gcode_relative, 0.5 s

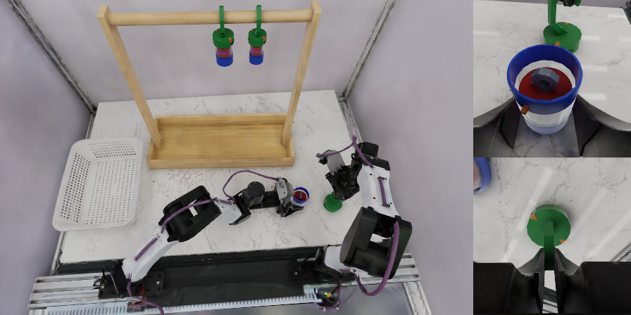R 232 -394 84, 25 15 -96, 52 -86 0, 10. L 243 -266 30, 8 -99 -8, -100 -8 1, 56. Camera -105 -36 965, 50 -2 -87, -6 -100 -1

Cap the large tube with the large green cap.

T1 G91 G1 X-7.5 Y18.3 Z46.9 A2.5 B1.6 C-2.3 S0.0
T2 G91 G1 X0.0 Y0.0 Z0.0 A0.0 B0.0 C0.0 S15.8
